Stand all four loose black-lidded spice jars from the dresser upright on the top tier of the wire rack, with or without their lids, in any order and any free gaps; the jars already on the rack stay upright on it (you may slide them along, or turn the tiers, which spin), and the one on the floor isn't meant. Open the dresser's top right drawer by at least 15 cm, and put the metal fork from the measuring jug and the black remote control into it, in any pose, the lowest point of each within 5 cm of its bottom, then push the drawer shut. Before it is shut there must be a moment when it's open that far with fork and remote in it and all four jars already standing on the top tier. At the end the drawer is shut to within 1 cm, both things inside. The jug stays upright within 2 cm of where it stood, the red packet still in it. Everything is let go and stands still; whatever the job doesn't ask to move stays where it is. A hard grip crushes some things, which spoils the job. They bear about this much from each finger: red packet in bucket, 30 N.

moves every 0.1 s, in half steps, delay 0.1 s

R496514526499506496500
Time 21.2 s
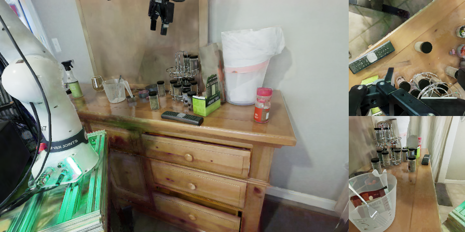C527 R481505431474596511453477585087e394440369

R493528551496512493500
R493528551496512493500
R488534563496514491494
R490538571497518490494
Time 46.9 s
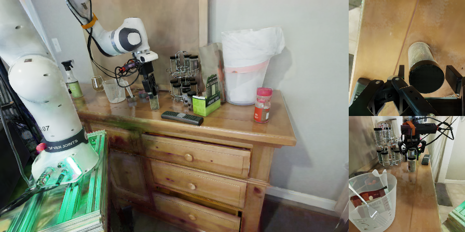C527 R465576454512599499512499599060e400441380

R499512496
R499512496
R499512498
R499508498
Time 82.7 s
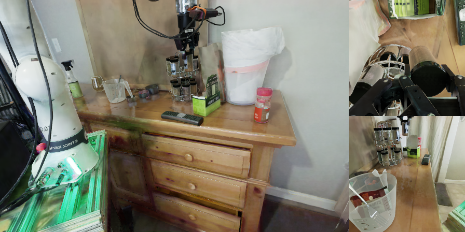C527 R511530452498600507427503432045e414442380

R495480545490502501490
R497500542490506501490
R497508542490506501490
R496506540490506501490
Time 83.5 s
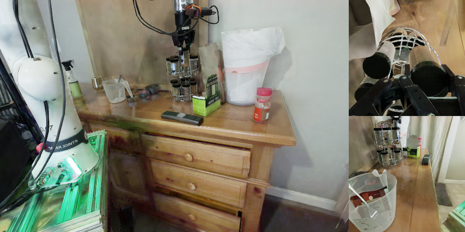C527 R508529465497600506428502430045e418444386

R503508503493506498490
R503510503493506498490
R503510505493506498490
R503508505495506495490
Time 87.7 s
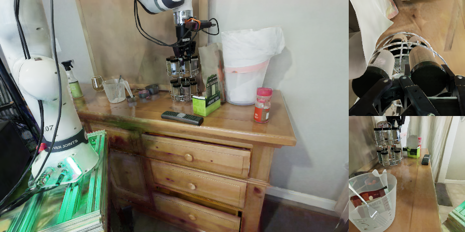C527 R509542466498600502426500433045e420445389

R498504499
R498504499
R498504499
R498504499501498502514
R498504499501498502509
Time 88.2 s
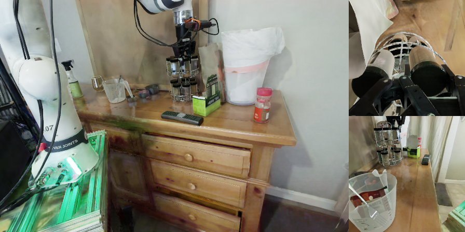C527 R509542466499600502426500433045e420445389

R498504499501498502509
hold
R503494503
R503490505
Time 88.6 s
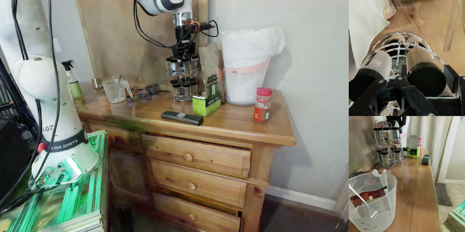C527 R508543465498600501426499432054e420445389

R503490505
R503490503
R503492503
R501494502
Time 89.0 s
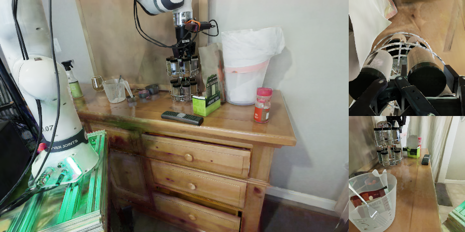C527 R509543465498600502427500432054e420445389

hold
R498468501
R496438499
R492394492
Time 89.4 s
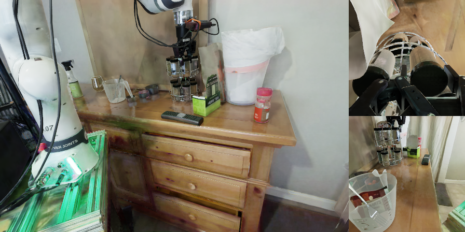C527 R509542466499600503426501432054e420445389

R488364485
R477386459502510508500
R466422434505520513500
R465464431505522513500
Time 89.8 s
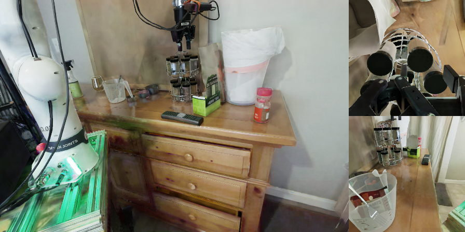C527 R508523464498600505426501433054e417443385

R463502421506526515500
R455528415504528515500
R447540408505530517500
R454534425504526514500
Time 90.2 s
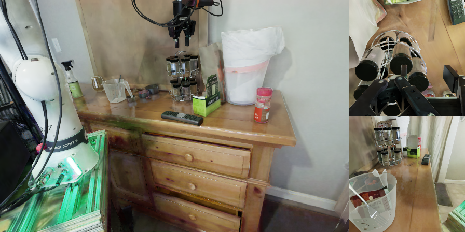C527 R505521454492599509419499441054e412442379

R454534427507526513500
R454538427509528512500
R454544419509532512500
R464538433506528509500
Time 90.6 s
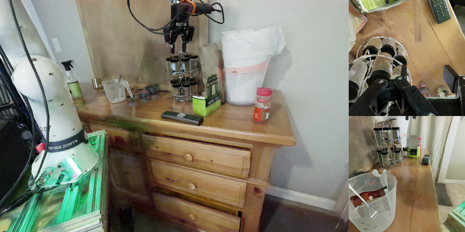C527 R500525443485598514414494450054e407440373

R464544435509530510500
R465550437509534512500
R467554436509534512500
R470564431510538514505
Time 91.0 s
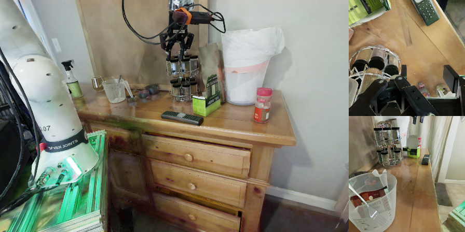C527 R496531433481596520409490460054e402440368

R470568431512540515505
R472566439512538513500
R474570441510538516500
R475572443510538516500
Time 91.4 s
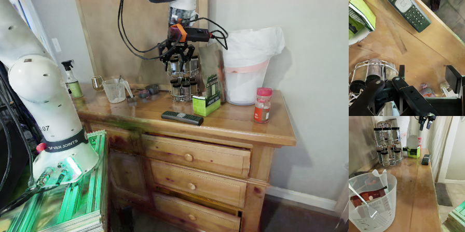C527 R493540424477593530404485475059e400440365

R478568446510534514500
R477572444510534516506
R479574442512536515506
R480572445512532515500
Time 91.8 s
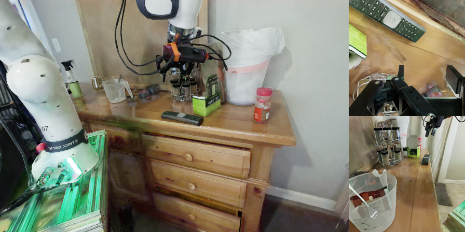C527 R490550416475589539403477490063e400440363

R483578444510532516500
R486586448510534516500
R490582453508530516500
R495590456508528516505
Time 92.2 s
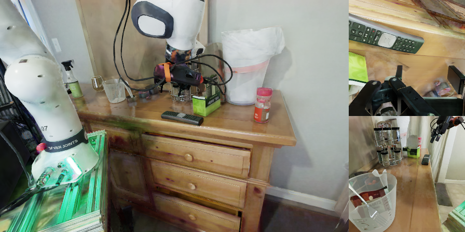C527 R488558409476584549404471503065e401440362

R499594457508528516505
R500592461506526515500
R505600464504522514500
R508606469503516512500
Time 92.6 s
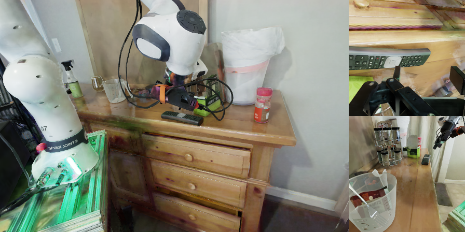C527 R488570403478578558409462516070e410441365

R511612472501512510500
R510592477498508507500
R519592478498508507500
R525594483498508507500
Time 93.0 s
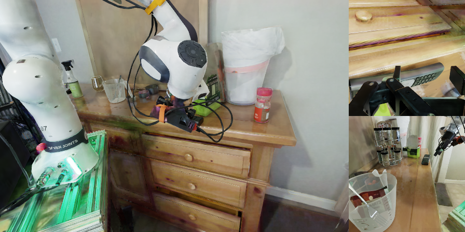C527 R489583401480575562412458522070e423444371

R529602484500510508500
R523588484498506507500
R521594486498506509500
R523596492500506508500
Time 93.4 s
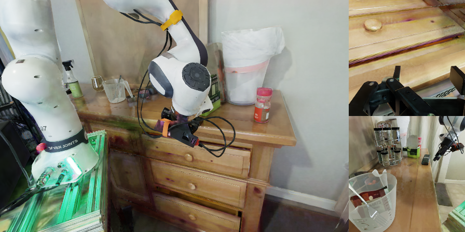C527 R492594399482574564414456526070e435449376

R525602493503508510500
R519586493503504510500
R517590494503504510500
R519592495504506509500
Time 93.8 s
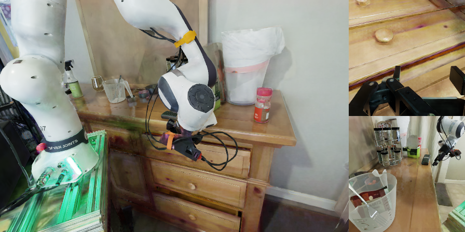C527 R495605399483574565416455529070e445456380

R524598496504508509500
R517582495504506509500
R516588498504506509500
R517592502505508511500
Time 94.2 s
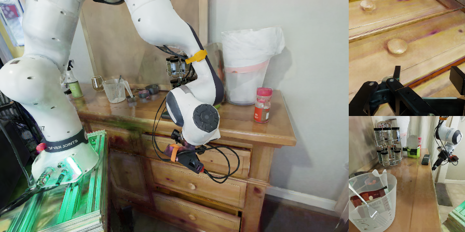C527 R499618398484572567419452533070e457466382

R519598503507508511500
R513576501504506509500
R505570511504502507500
R499560521
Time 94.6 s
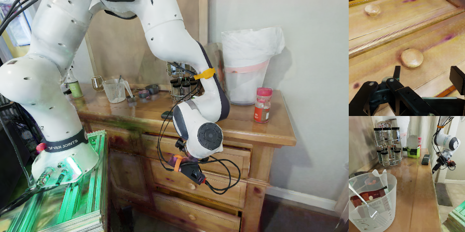C527 R501628399485571569421449535070e464475383

R497552528
R495544522
R494538518
R493534512
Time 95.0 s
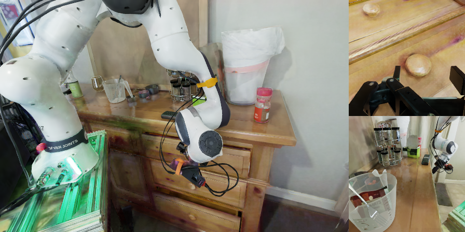C527 R502635404484569570422447534070e468481384

R492532510
R492530508
R491530506
R491530506
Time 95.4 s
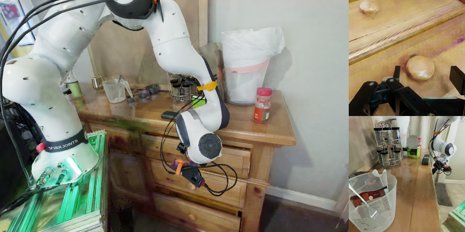C527 R502638407484568571422447534070e469484385

R491530506
R490528503
R491524498
R490520494
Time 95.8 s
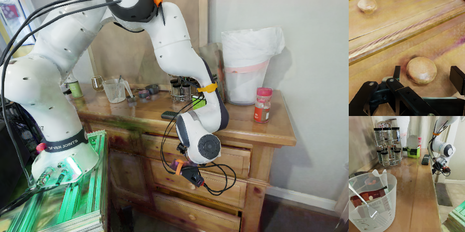C527 R502639409484568572423446534070e470485385

R492518492
R492516492
R492514494
R493510496
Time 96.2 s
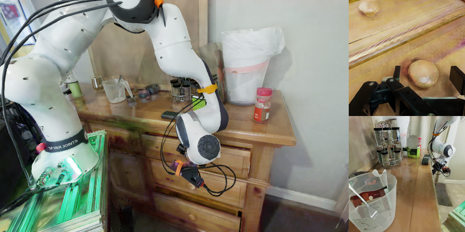C527 R501641408484569571423447534070e470486385

R496506499
hold
hold
hold
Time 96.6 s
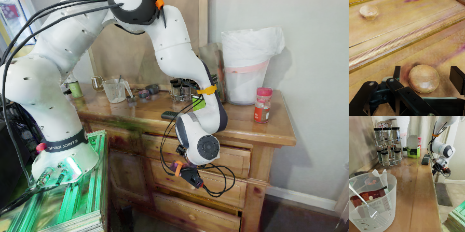C527 R501642408483570570423447534070e470486386

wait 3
R505498495
R510498491
R510498491
R507500494
R501500496501502502460
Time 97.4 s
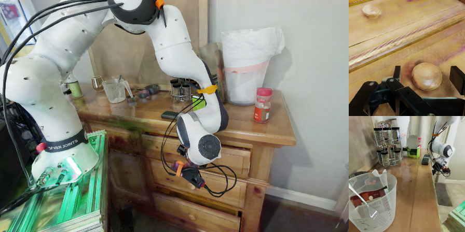C527 R502642407484570570422448535070e470486386

R498500499501500502460
R498500499501500504460
R498500499501500502460
R499500498501502502460
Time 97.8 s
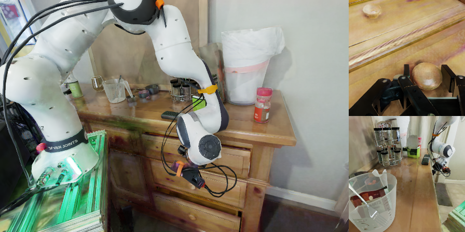C527 R502641407484570570422447534045e470486386

R503502497501502502460
R503502497501502502460
R503502497501502502460
R503502497
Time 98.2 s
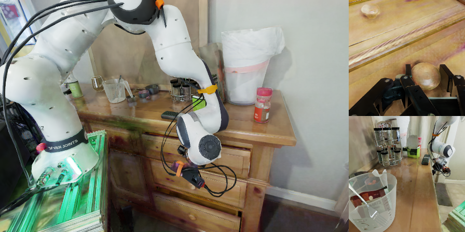C527 R501641407483569570422447534043e470486386

R503502497
R503502497
R503502497
R493502473
R482502449
R469502421
R459502397
R462502400
R459502397
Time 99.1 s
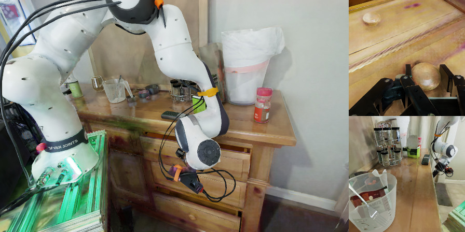C527 R499641403483569570423446534043e471486384

R459502397
R467502412
R466502410
R463502406
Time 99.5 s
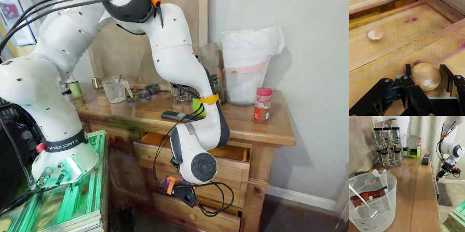C527 R493641389483569571423446534043e471486377

R468502415
R466502410
R463500404
R468500415
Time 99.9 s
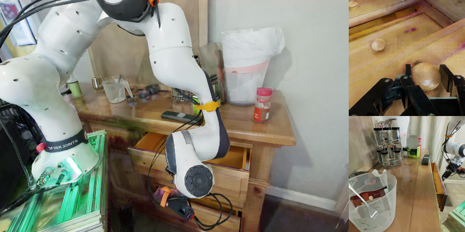C527 R488641378483569571423446534043e472486372

R468500417
R472500425
R476500432
R478500440
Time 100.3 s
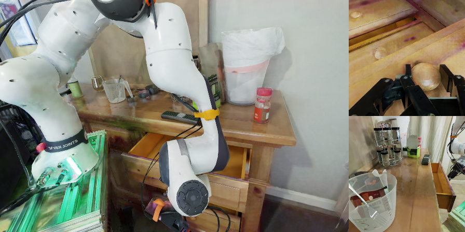C527 R483642367482569570423446534043e472487367

R486500454
R488500462
R491500465
R491500467
